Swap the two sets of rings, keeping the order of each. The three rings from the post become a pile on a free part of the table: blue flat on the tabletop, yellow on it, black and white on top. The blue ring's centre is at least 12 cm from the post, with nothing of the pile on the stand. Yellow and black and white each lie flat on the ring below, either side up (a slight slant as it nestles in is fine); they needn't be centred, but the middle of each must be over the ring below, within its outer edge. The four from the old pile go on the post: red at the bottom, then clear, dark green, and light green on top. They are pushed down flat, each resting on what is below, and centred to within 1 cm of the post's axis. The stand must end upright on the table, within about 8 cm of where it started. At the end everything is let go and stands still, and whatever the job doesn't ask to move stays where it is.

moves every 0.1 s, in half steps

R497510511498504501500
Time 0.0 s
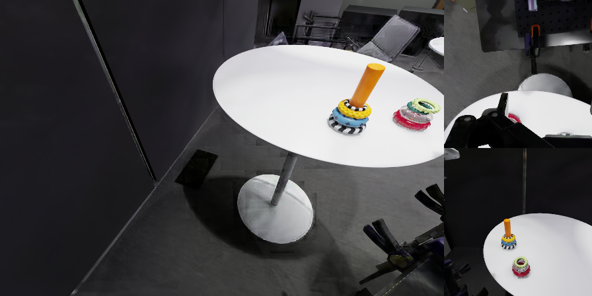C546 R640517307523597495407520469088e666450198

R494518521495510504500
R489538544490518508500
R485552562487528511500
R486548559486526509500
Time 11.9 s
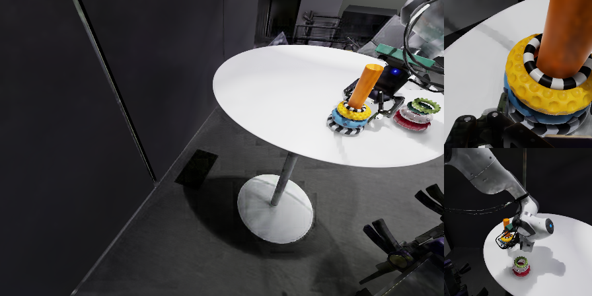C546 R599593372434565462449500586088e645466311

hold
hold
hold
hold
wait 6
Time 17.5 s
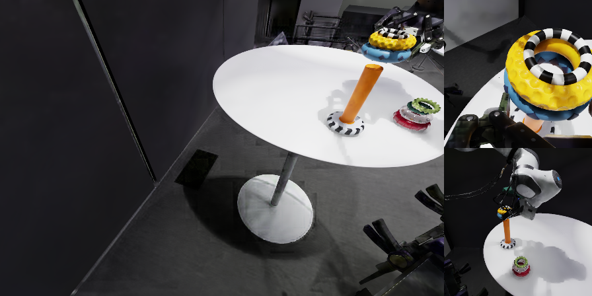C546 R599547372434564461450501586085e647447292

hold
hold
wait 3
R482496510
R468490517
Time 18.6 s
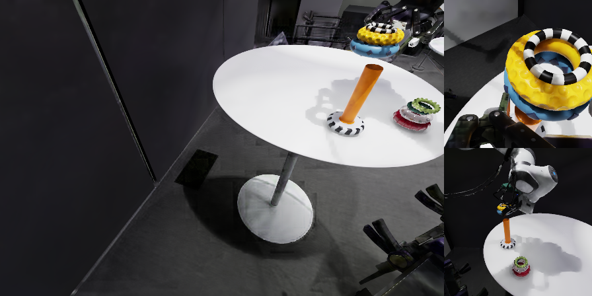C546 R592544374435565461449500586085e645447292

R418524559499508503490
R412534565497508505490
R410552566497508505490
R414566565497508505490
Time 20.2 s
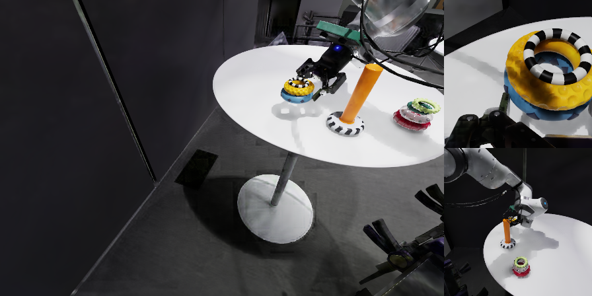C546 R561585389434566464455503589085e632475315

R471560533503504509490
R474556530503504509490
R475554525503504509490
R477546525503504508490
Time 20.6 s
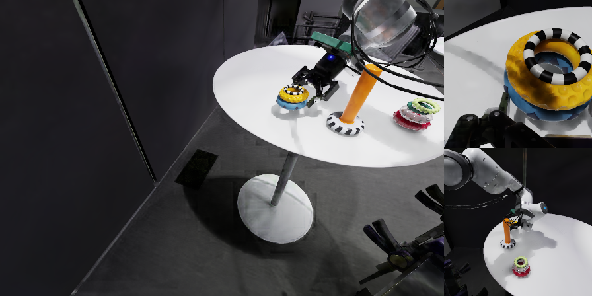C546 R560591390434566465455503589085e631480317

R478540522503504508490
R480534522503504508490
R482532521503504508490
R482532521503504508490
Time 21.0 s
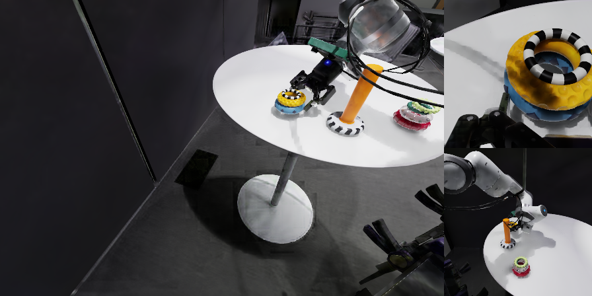C546 R559595391434566465456503590085e630483319

R481532519503504509490
R481534519503504509490
R483528518503504509490
R485522518503502508490
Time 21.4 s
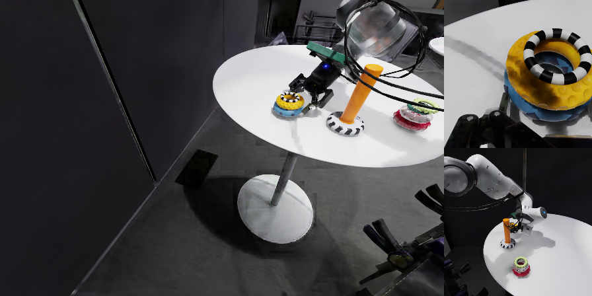C546 R559598391433566465456503590085e630485319

R485516518503502508490
R485512518504502507490
R486512515503502508490
R486512515503502508490
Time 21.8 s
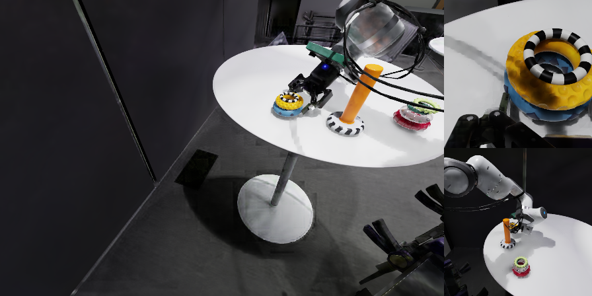C546 R558598391433566466456502590085e630486320

R487512513502502506490
R492510509
R496504508
R499500504
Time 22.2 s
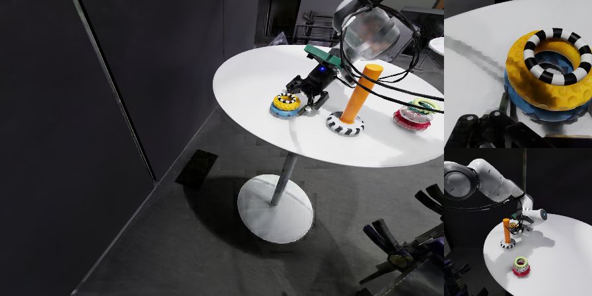C546 R557600393431565467457500590085e630488320

hold
hold
hold
hold
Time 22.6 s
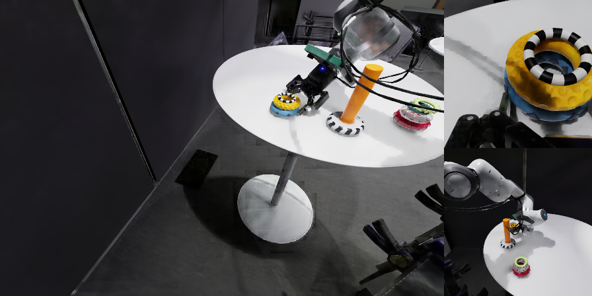C546 R557600393431564467457500590085e630488321

hold
R501498496
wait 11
R501498497500500500514
hold
hold
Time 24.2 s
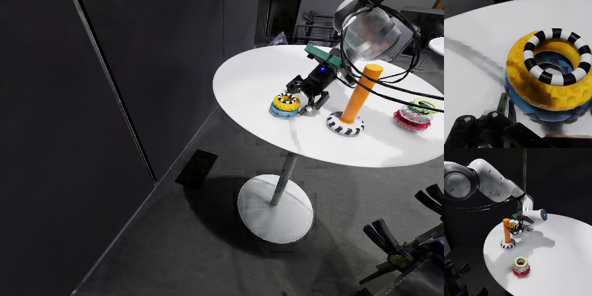C546 R557600393431564467457501590088e630488321

hold
hold
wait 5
R515486508
R530470513
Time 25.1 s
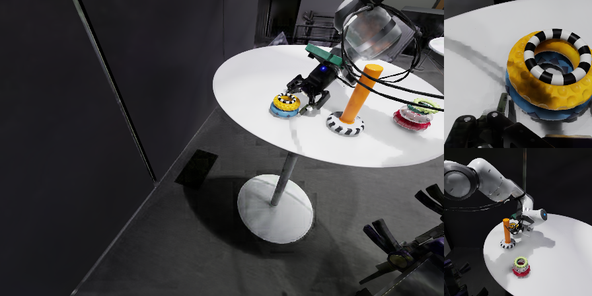C546 R558599393431564467457500590088e631487320

R563446519
R591424520
R606424507
R608432496
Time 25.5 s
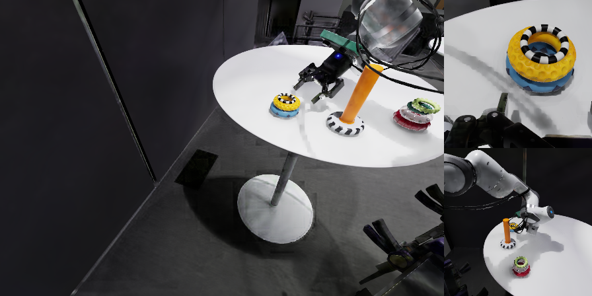C546 R569590398430564470459498591088e636482320

R602446483496496499500
R575464477495494497500
R573472472497494497500
R578476468497494497500
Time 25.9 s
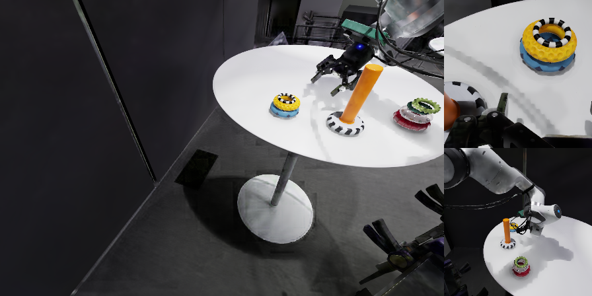C546 R580585398429564470460498592088e641477318

R587474465497494497500
R576476468496494499500
R580478467496494499500
R583480464496494499500
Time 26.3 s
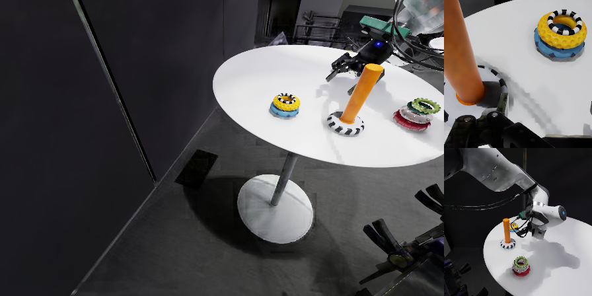C546 R593582395429564470459498591088e646472316

R590482460497494497500
R575484465497496497500
R576482462
R580482461496496499500
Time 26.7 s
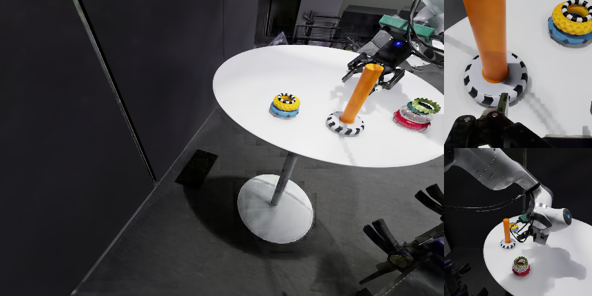C546 R605581392430565470459498591088e649469314

R589482458496494499500
R575484465496494499500
R577484466
R581484465
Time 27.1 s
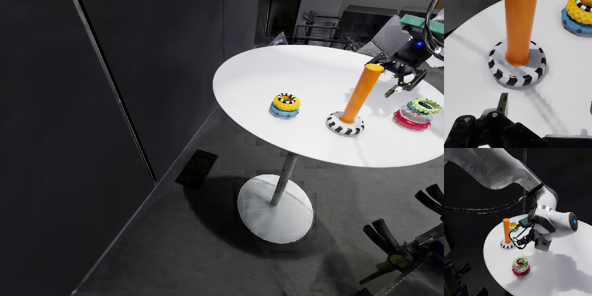C546 R617580388430564469459499591088e653466312

R589482462
R573484467
R575482466
R579482465
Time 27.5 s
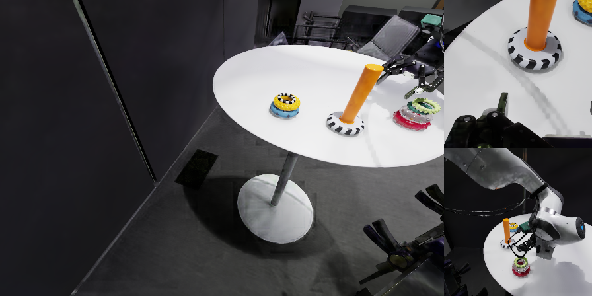C546 R628579384430564469459499591088e657464310

R587482465
R574484469
R574484469
R570488470
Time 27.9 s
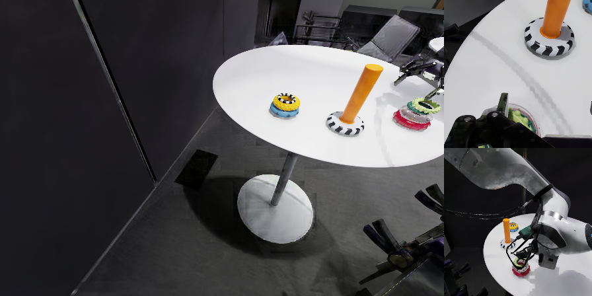C546 R638578381430565469459499591088e660463308

R566488472
R559488476
R550488479
R542492482
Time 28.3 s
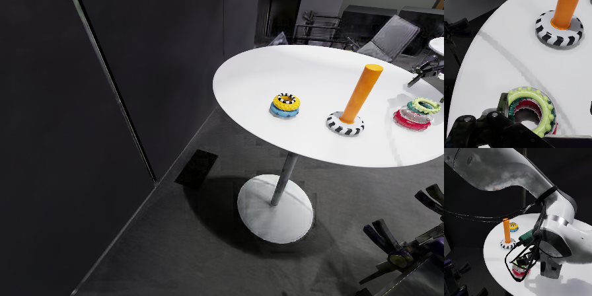C546 R648578378430564469459499591088e663462308

R534494482
R528496484
R527496485
R525496487
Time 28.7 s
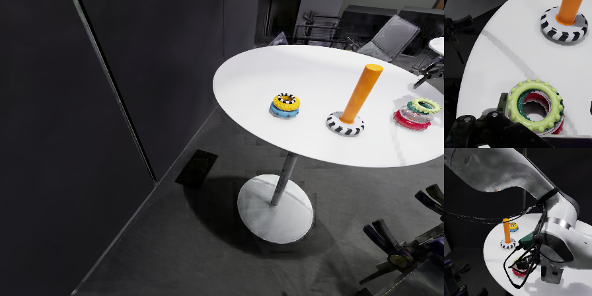C546 R651578376430565469459499591088e664462307

R525498487
R526498489
R522498491
R516496492
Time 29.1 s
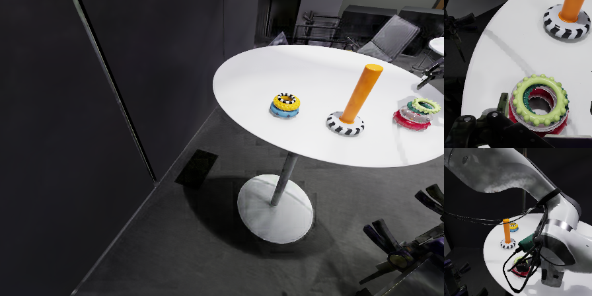C546 R653579375430565470459498591088e665462307

R513496494
R511496494496496499500
R509496495496496499500
R509496495496496499500
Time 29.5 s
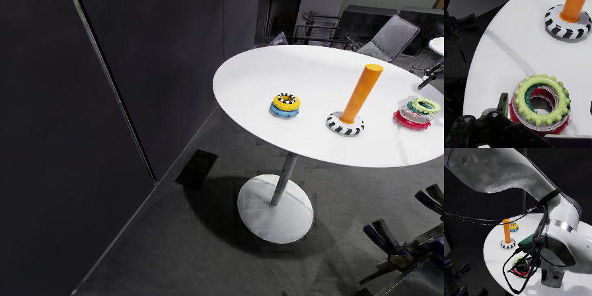C546 R654579375430565469459499591088e665462307

R508498497
R507498502
R504500505
R502502506
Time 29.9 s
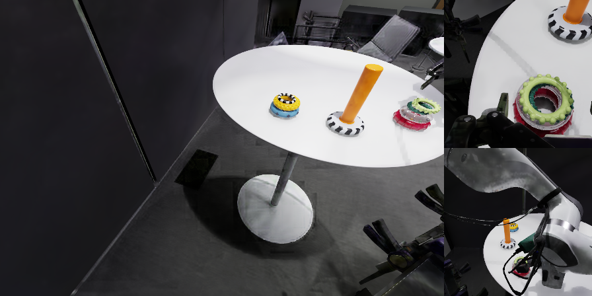C546 R655577374430564468458500591088e665462307

R499506504
R499506503
R499506503
hold
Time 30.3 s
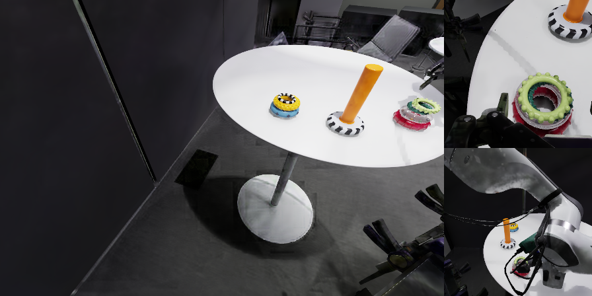C546 R655578375431564467457500590088e665463308

hold
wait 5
R490504495
R484508491
R479512488
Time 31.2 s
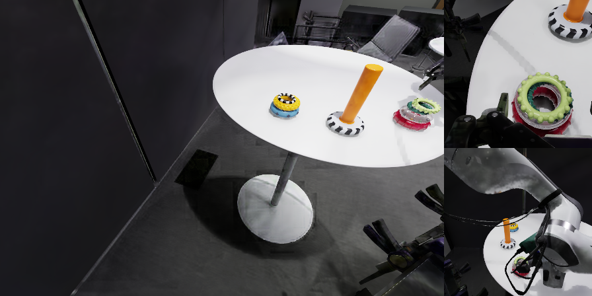C546 R654579374431564467457500590088e665463308

R481512487
R484516491
R485518494
R488522496
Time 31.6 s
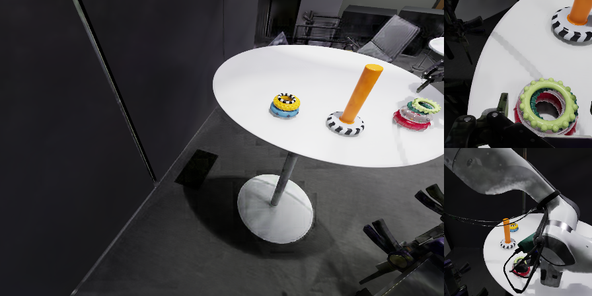C546 R653580373431563465456501590088e664463308

R487526498
R489526499
R490520501504504499500
R491516503506504500500
